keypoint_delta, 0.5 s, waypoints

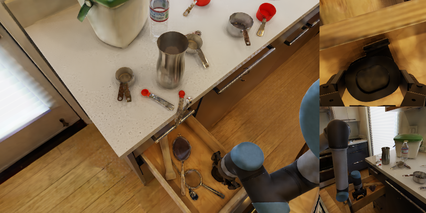R 237 830 133, 0 100 0, 42 0 -91, 60. Camera 552, 0 89 46, 100 0 0

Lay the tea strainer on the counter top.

R497475498511500515489500484
